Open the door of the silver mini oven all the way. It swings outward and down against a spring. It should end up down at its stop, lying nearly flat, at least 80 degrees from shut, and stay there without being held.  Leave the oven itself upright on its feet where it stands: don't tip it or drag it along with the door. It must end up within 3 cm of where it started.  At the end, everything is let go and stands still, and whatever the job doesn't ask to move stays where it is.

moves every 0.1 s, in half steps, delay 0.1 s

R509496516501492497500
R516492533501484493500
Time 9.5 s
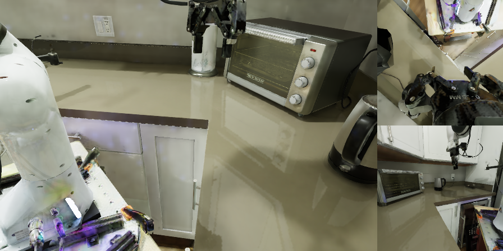C533 R514538372495598480441514579088e407462336

R530486559502472487495
R538482577502464483495
R531486561501470486500
R534486561501468486500
R540486565500464484500
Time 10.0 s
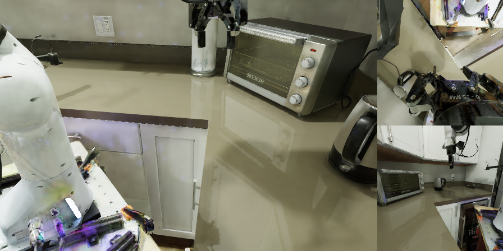C533 R518536383507598483430517569083e408462336

R536488549499470487500
R538488557499466485493
R541486566499464485493
R533488552499470487494
R535488560499468485500
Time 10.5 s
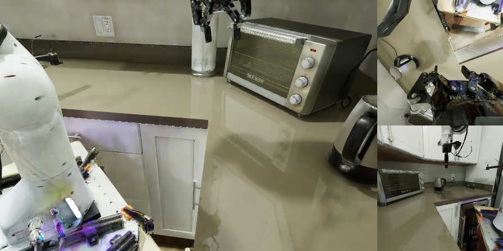C533 R524534395518597487419522555075e411462337

R541488566499464482500
R533490552499470487500
R535492560499468485494
R541490566499464485494
R533492552498470488495
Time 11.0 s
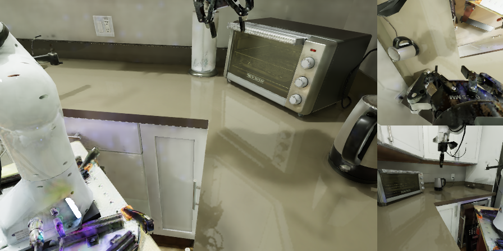C533 R530532406529595494413529539069e413461339

R535492560499468485500
R542492568499464482500
R534492554499470487500
R535494560499468485493
R540494569499464482493
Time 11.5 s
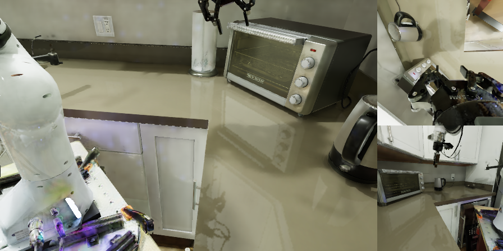C533 R535531418538593501410536524068e417461341

R533494555499470487495
R536496562499468485500
R540496569500464484500
R534496554499470487500
R537498559499468485493
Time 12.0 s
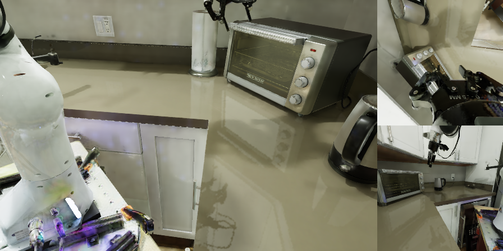C533 R541530430545588511411545506062e421460344

R542498568500464484493
R535498556499470487495
R536500562499468487500
R539500572501464486500
R533500560500472488500
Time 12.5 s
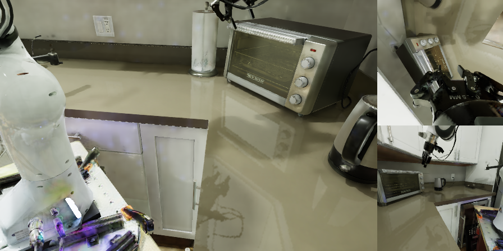C533 R547529441551584521416553490055e426461349

R535504568502468487500
R537504576504464486500
R529502562503472489500
R532504562503472489500
R531502561502472487500
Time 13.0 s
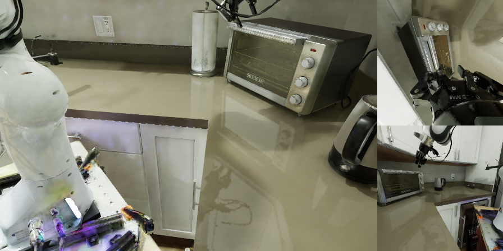C533 R552529452553579531424560476055e432461354

R531502561502472487500
R524504544501478493500
R521504539501482493500
R519502535501484493500
R518500533501484493500
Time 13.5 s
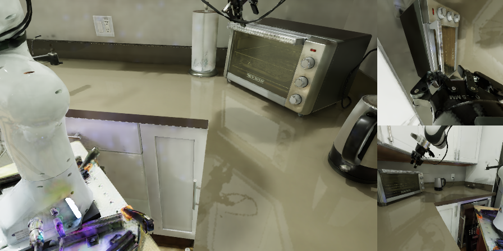C533 R556530460553576539431565467055e436463359

R516502530502486495500
R515502528502488495500
R513502520501490497500
R511502519501490497500
R511502519501490497500
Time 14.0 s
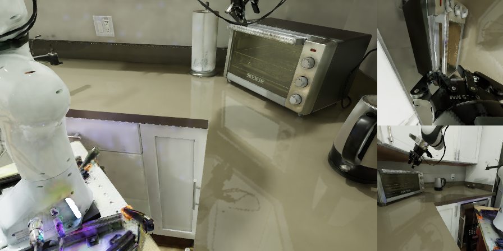C533 R558530464552574543435567463055e438463362

R512502521502490495500
R510502518503492496500
R506504515
R503504510
R502502508
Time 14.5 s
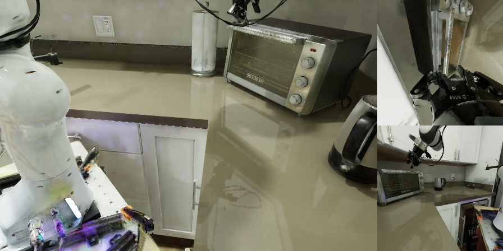C533 R559530466552573545438568461055e439464363

R501502506
R501500506
R500502504
hold
hold
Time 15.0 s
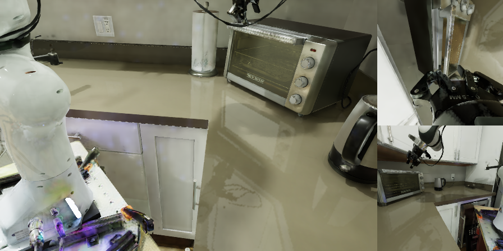C533 R559530467551573546438568461055e439464364

hold
hold
hold
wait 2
R511514508
R523530513
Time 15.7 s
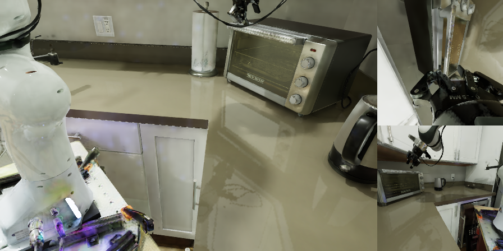C533 R559530467551573546438568461055e440465365

R537546521500502500500
R547558527
R548556529
R546550530
R538536523
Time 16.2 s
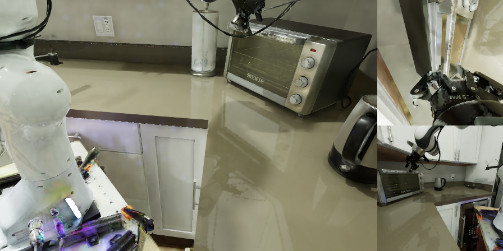C533 R565540471551573546438568461055e445467370

R530524518
R520514512500502500494
R516508507500502500494
R512504505501502502475
R508504502501502502480
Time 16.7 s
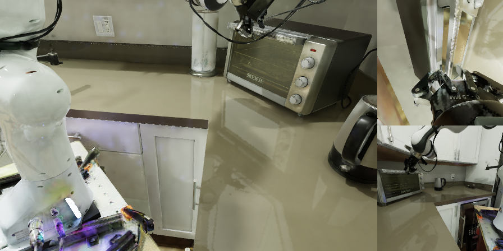C533 R568543474552573545438568461047e448470375

R507504501501502502482
R507506501501502502492
R497506495
R486506487
R465510474500502504500
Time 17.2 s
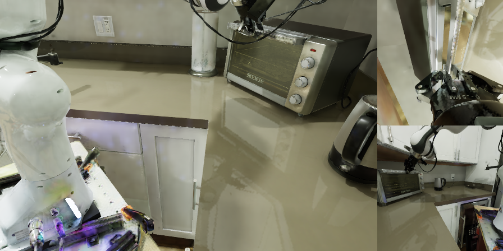C533 R569544474552573545438568461029e448470375

R442516461
R418524447499502507500
R397532433498502508500
R396536431496500509500
R391546430494500510500
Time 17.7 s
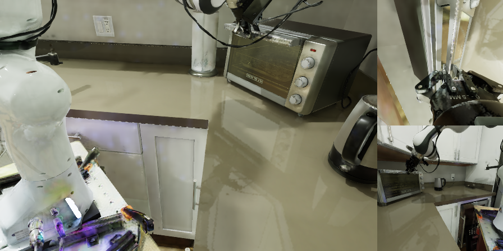C533 R562545470552572546438569462029e445468371

R388556429494500510500
R388564429494500510500
R388574429494500510500
R391580430494500510500
R395580434494502510500
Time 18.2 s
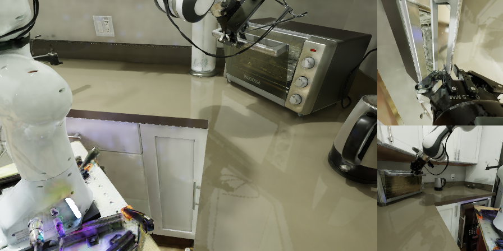C533 R549553461550575544436566460029e439464364

R400578438495502507500
R405576443495500507500
R411570446497500506500
R418570449
R424572453
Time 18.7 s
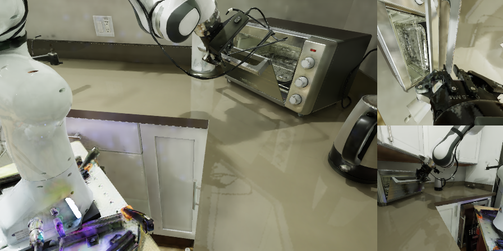C533 R536568453547578542434563459029e436463362

R429570457500500504500
R435574460
R441580466500500504500
R449576473
R455584477
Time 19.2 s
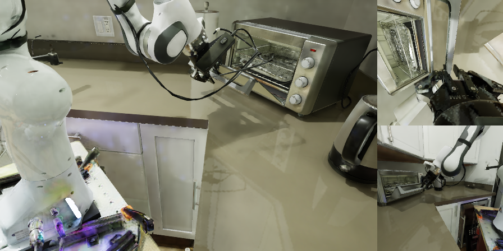C533 R527582447546578541433561458029e438464364

R460584481500500504500
R465574485
R470568491
R475558496
R476548497
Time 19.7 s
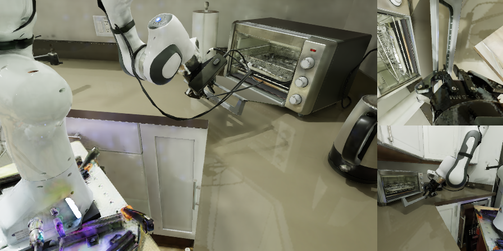C533 R523595444546579540433561458029e443467371

R477540499
R476532502
R477524504
R478522505
R478520505
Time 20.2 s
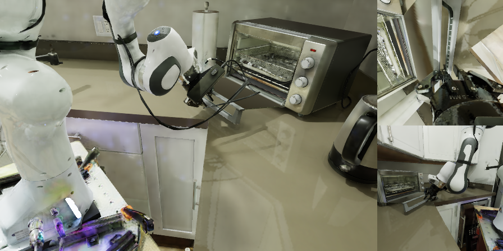C533 R523602443546579540433561458029e447470376

R480520504
R481520506
R481514506
R482508508
R482504510
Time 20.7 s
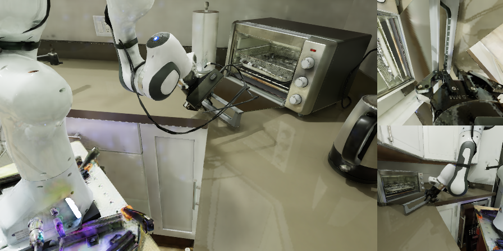C533 R522605443546579540433561458029e449471378

R482500510
R482498510
R486498508
R490498503
R495498498
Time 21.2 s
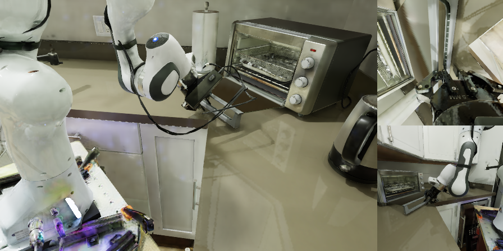C533 R520605444545579541432560458029e449472378

R497498495
R499498494
R499498494
R500498496
R498498496
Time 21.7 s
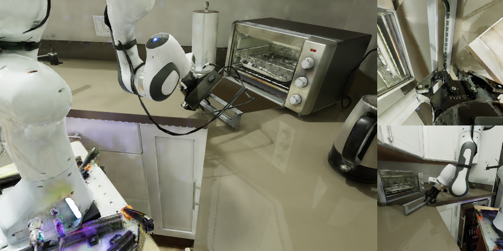C533 R520605444545579541432560459029e449472378

R498498496
R497496499
R497496499
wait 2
R486490492
R475484484
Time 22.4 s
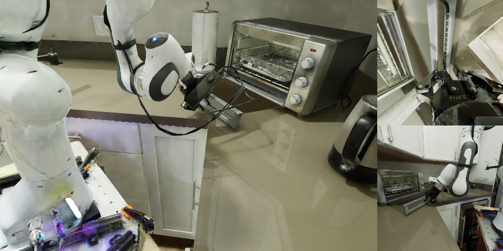C533 R520605444545579542432560459029e448471377

R461470476497500499508
R452456471497500499508
R452440471497500499535
R455428472497500499529
R466426475498500501540
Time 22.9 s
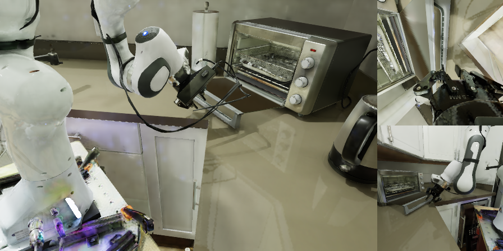C533 R513598440545579542432561459049e441466370

R472428479498500501539
R480444484498500501530
R484458488496500502521
R485478494497500504512
R490490499
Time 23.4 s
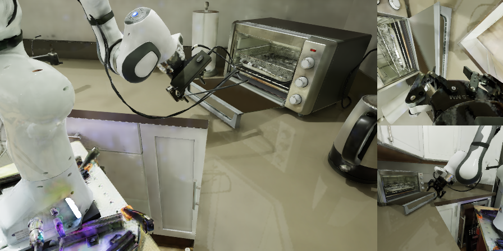C533 R510588437546579542433561459088e432462359

R496498500
hold
hold
hold
hold
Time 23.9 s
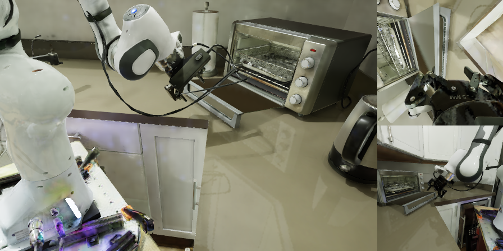C533 R509588437545579541432560458088e431461357

R501498506
R501496506
R505496504
R505498502
R505500502
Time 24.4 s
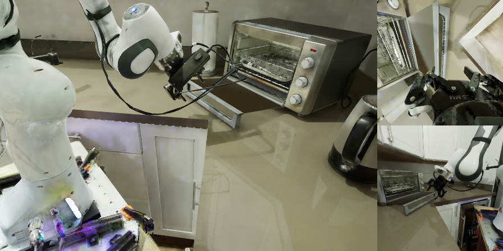C533 R509587437544580541432560458088e431461357

hold
hold
hold
hold
hold
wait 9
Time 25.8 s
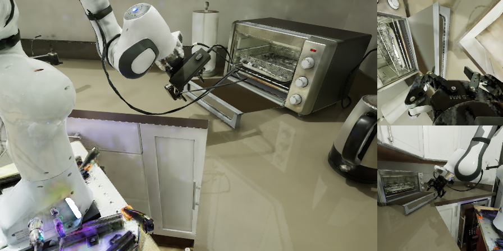C533 R509587437544580541431560458088e431461357

done
